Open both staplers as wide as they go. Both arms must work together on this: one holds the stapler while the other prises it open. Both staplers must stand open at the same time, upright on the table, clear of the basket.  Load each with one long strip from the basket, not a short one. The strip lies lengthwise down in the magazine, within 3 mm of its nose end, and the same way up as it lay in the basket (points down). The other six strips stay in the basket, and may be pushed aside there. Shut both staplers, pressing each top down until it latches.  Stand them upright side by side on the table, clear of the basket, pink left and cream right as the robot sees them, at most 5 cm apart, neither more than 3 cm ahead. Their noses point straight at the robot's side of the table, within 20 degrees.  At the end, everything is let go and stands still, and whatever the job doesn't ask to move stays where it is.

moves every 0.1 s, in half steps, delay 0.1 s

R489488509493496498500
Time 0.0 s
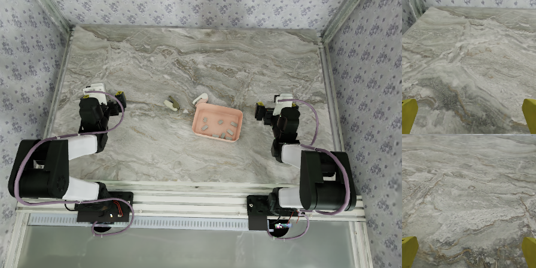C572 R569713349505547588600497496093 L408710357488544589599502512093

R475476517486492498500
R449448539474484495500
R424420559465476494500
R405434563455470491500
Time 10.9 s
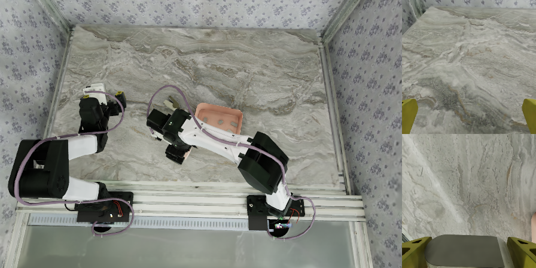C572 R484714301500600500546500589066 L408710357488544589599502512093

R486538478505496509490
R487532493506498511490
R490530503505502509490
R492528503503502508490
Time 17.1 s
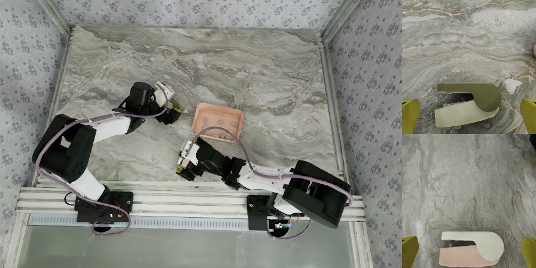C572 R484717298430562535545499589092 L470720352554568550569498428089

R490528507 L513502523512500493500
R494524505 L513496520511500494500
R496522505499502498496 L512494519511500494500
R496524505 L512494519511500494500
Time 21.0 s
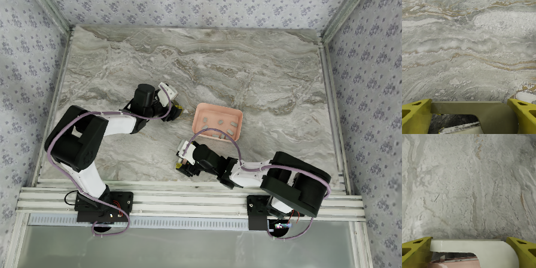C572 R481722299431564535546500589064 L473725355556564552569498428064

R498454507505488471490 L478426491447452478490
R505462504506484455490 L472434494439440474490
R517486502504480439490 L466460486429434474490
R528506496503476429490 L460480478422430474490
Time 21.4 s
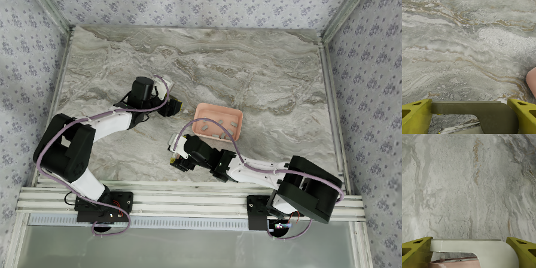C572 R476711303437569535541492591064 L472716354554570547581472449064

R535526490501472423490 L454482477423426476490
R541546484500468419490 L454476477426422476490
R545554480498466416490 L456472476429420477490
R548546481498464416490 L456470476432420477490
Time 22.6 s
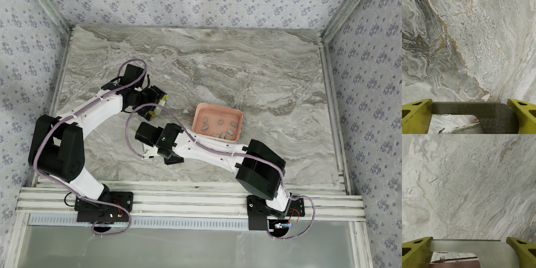C572 R476713305500597523477477595064 L459715345540589520546461580064

R565534473489458420490 L467508450425414487490
R564536476490462422490 L467514447423414489490
R566538477496470422490 L473526452433434476490
R565540480500476424490 L481534459445450464490
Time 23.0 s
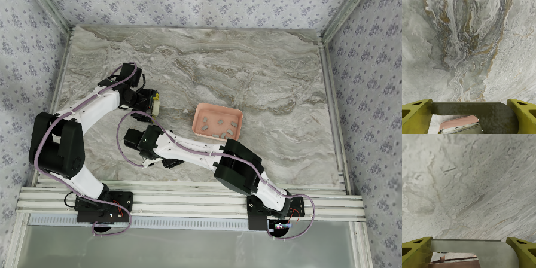C572 R477718303522595524457488589064 L456718342541590511508484598064

R563526484499484440490 L488526464461470469490
R560512486496490452490 L497516467471484479490
R555498490495494464490 L507498480485494487490
R549496492497494470490 L506492485488496491490
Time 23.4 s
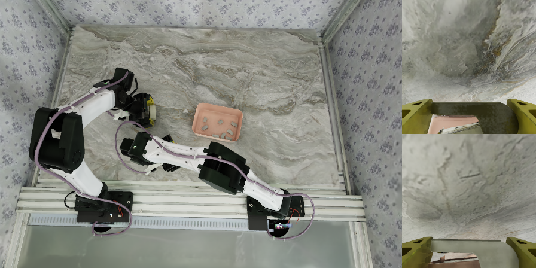C572 R478721302534590527451492587064 L454722339550587505495497600064

R548502491495494471490 L502494483488498494490
R549506488495494471490 L500496480488498497490
R546506487494496472490 L498496484490498497490
R539506488493496478490 L495498484492498499490
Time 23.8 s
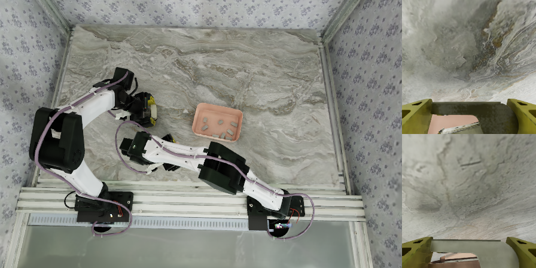C572 R481721303538588528450494586064 L455721339552585505494498600064

R530502487494498482490 L493498485492498499490
R521498491497498490490 L495500486493500500490
R512500493498500494490 L497500490
R508502497 L499498496
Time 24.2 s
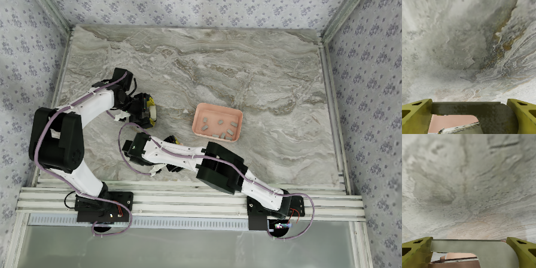C572 R484721301544586526449500586064 L454721337552585502493501600064

hold
hold
L501498504
L501498504
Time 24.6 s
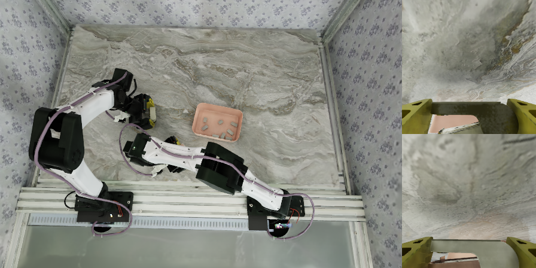C572 R485721301545585526449501586064 L454721337552585501493503600064

L501498504
L501498504
L501498504
L501498504
L501498504
R497506500 L501504504
R497512500 L501510504
R496516501 L502516506
R493520500 L502520506
R490524503 L502526506
R490522503 L502524506
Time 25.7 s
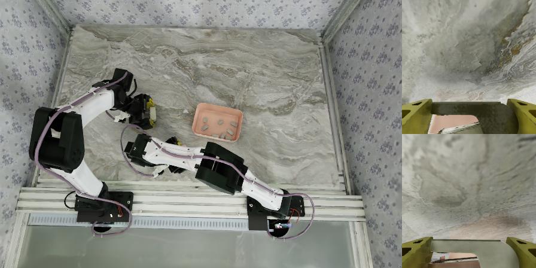C572 R486722301546585526449502586064 L454722337552585501493503600064

R487518503 L501520504
R487514503 L501518502
R488514501 L500516500
R488514501 L500516500
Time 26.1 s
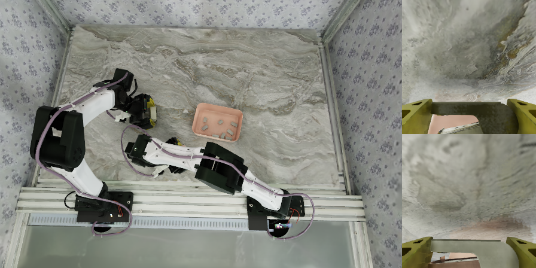C572 R486723301546585526449502586064 L454723338552585502493502600064

R488514501 L499516498
R491512502 L500516497
R493506500 L499512496
R496502501 L500506497
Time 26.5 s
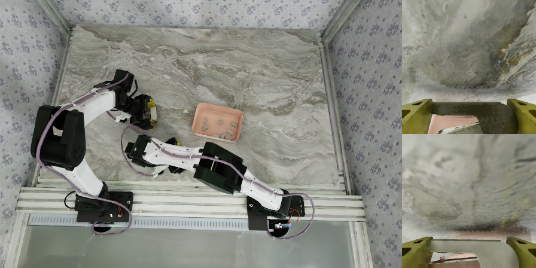C572 R485724301545585526449501586064 L454724337552585502493502600064

hold
hold
hold
hold
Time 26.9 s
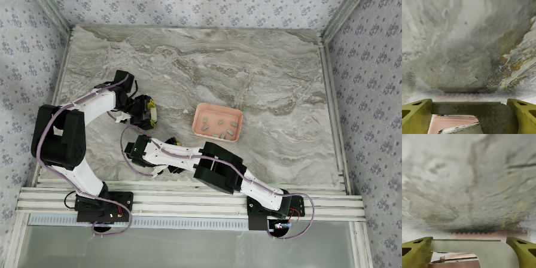C572 R485725301544586526449500586064 L454725338552585502494502600064

R499502498
R499506498
R499506498500500500528
R499504498500500500528
R502504499500500500519
hold
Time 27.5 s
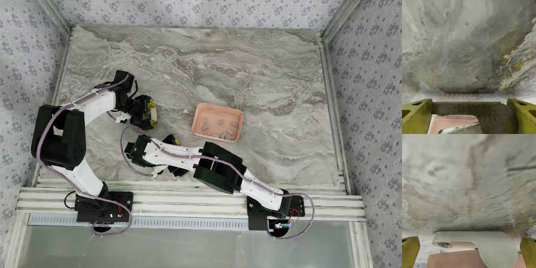C572 R484725301544586526449500586090 L454725338552585502494502600064

hold
hold
R499484498496500505500 L498502501
R499466498493500510500 L500506500
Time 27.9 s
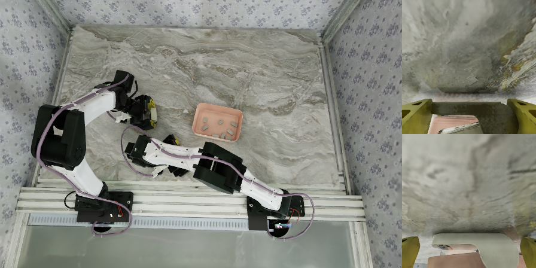C572 R485725301544586526449500586090 L454725338552585502494502600064

R496428501490504523500 L500506500501500502527
R490390503490508536500 L500504500501500502527
R475360517503528553495 L500488503502498506520
R465348527518546562495 L498470504501498512500
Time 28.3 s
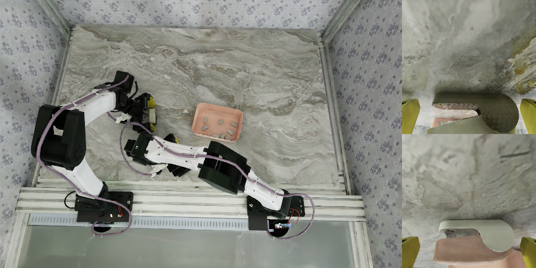C572 R483717301535591522452497588089 L454725337552585502494502600089

R458360530527560568493 L496436501501506522500
R453370531531568570495 L495402496503512533500
R448388535533574573493 L493394485509538531493
R440396544537576580495 L485408461512562529493
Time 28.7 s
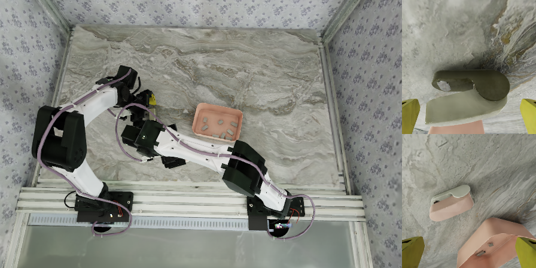C572 R478703304517595527482476595080 L456716339545589502500498600087

R435410550542578584493 L477436447508580527490
R437420556545580584495 L474452447506590528494
R440438556545580581493 L479454463510598525490
R440448559546582583495 L480462475511600524493
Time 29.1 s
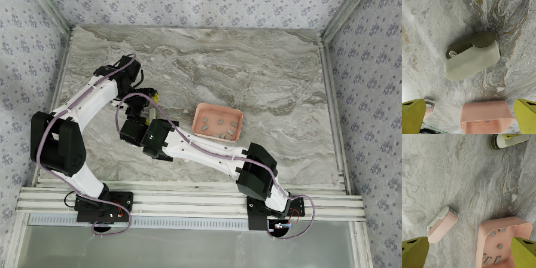C572 R472697309501592539526462589071 L455707335535593493539492592075

R434458559549582586493 L479478486507602525490
R431460558551580589495 L475486491505602526493
R428468561554580592493 L475490507505602526490
R429478562555582594495 L475490517507602525493
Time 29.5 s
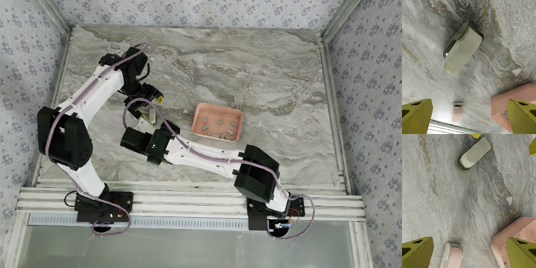C572 R466703314494582557565460564062 L455704337523596487577490563062

R429500565555582594493 L474492528507598525492
R430530564552582591495 L474496532505592526495
R442554560547574580495 L474498522503574523495
R453554554542566574500 L474498512500558520500
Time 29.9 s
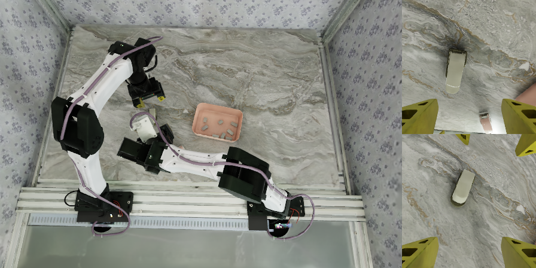C572 R458712320494565575593476529055 L454704345511599487597493524054

R466534544535548559500 L476496498498538517500
R475518537528532546500 L481494495497524515500
R478490527523520533500 L484494492497514512500
R483476521520512525500 L487496493496510511500
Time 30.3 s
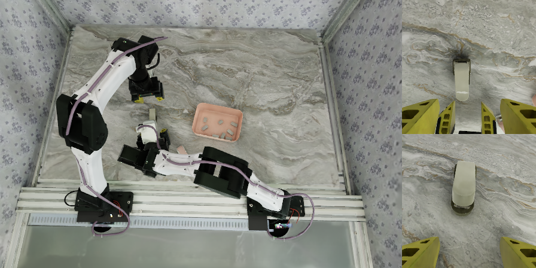C572 R455723324497557582599491511054 L453704346506599487599495510053

R486472518516510518500 L487496493496506511500
R489472516514508515500 L487496493496506511500
R491474515513508513500 L491498495496504508500
R491476515511506511500 L494498495496502505500
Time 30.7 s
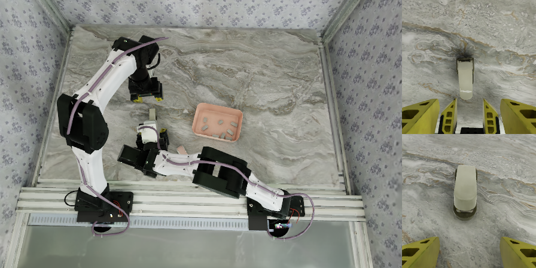C572 R454722324496556583599494509054 L452703345503599486600498508053

R491478512510506510500 L498500497
R495484509508504507500 L499500498
R496488505504502505500
R495492504
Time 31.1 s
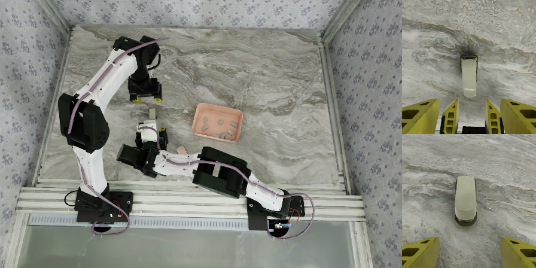C572 R454720326496551586600497506054 L451703345501599484600500507053

R497496502
R498496501
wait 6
R497496500
hold
R495506514
R492514526
R488516524
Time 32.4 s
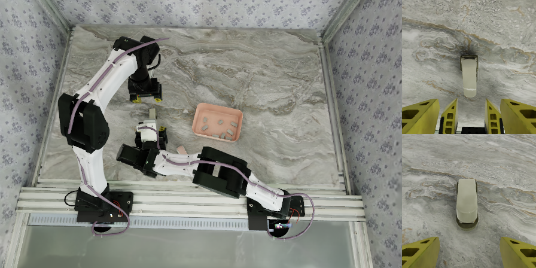C572 R453719326495551586600499506054 L451703345501599484600500507053

R492526529
R494530525
R493530520
R492526519498498497500
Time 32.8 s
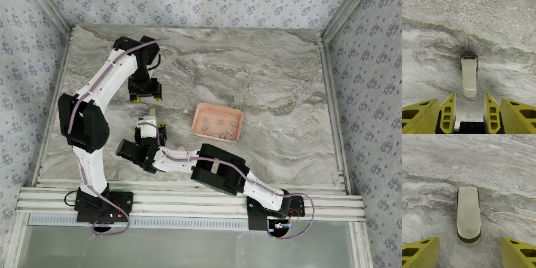C572 R453721331496550586600499505054 L451703345501599484600500507053

R491522515
R493522513498496497493
R497524515498496497493
R496526518
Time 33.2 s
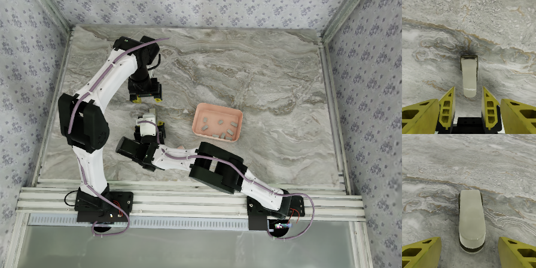C572 R452721333496550587600500505047 L451703345501599484600500507053

R497526515
R497522510498496497500
R495518504
R494516502
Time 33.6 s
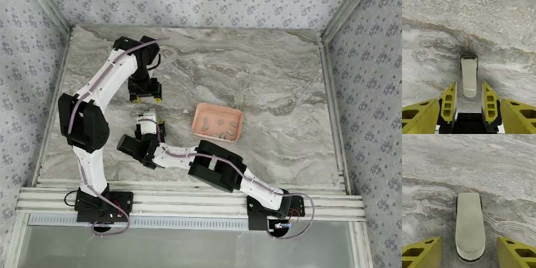C572 R452723334496550587600499504047 L451703345501599484600500507053

R497518502
R497518502496496495500
R498516501
R498510501
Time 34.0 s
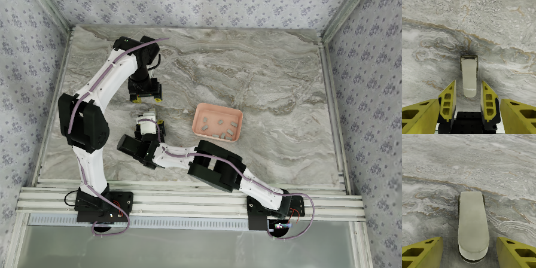C572 R451724334496550586600498506047 L451703345501599484600500507053

hold
hold
hold
hold
